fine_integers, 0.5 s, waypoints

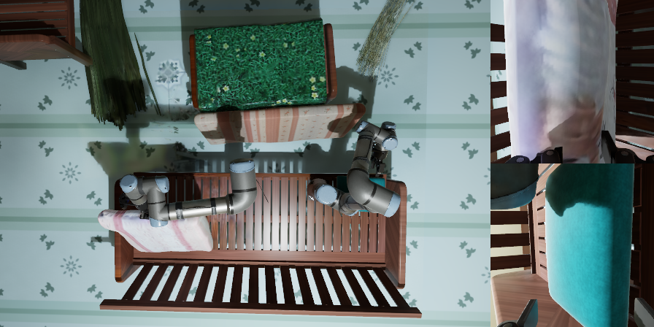R 123 -551 128, -86 4 -50, 50 -3 -86, 87. L -72 710 456, -59 -1 -81, 81 -1 -59, 38. Camera 219 167 1898, -2 4 -100, 0 -100 -4
12278,-55128,12837,-16196,-15405,8912,8736,-7216,70997,45579,-18749,-18556,6135,3817

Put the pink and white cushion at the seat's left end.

12324,-55562,14363,-16568,-15444,8647,8755,-3417,70979,43366,-18492,-18293,6553,361
